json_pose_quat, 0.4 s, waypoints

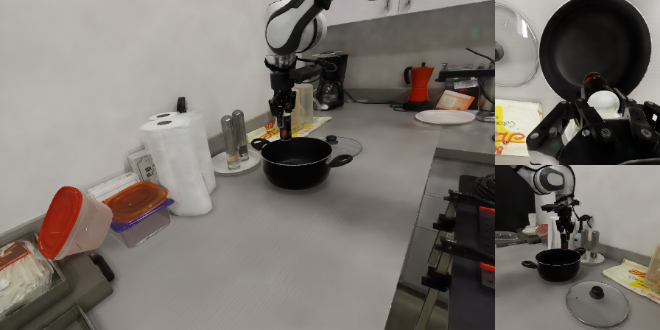R 676 -86 195, 0 -1 -100, 1 100 -1, 41. Camera 254 591 437, 60 -67 -44, -77 -62 -12
{"arm": {"position": [0.676, -0.086, 0.195], "rotation": [0.002, -0.004, -1.000, 0.005], "gripper": 0.041}}

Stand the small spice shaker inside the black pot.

{"arm": {"position": [0.683, -0.085, 0.196], "rotation": [0.001, 0.001, -1.000, -0.001], "gripper": 0.001}}
